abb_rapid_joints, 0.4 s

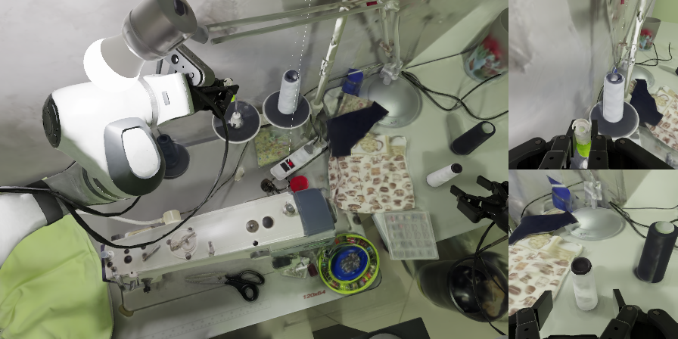R joints 20 -56 -97 -167 -18 178 -73, 346 -595 105, 82 7 -56, 9 -100 1, 70. L joints -138 -38 103 -118 -9 175 55, 639 -84 280, 39 -75 -53, -89 -46 0, 18. Camera 226 -30 831, 37 -9 -93, -25 -97 0
T_ROB_R: MoveAbsJ [19.6,-56.4,-97.4,-166.6,-17.7,178.3,-72.7], vmax, fine, tool0;
T_ROB_R: g_MoveTo 69.9;
T_ROB_L: MoveAbsJ [-138.0,-38.2,102.7,-118.2,-9.2,175.0,54.7], vmax, fine, tool0;
T_ROB_L: g_MoveTo 18.0;

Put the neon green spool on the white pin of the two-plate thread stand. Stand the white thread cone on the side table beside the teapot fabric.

T_ROB_R: MoveAbsJ [15.1,-56.8,-94.1,-167.3,-17.8,174.9,-71.9], vmax, fine, tool0;
T_ROB_R: g_MoveTo 70.6;
T_ROB_L: MoveAbsJ [-140.1,-38.4,104.4,-117.2,-9.1,175.4,54.6], vmax, fine, tool0;
T_ROB_L: g_MoveTo 0.4;
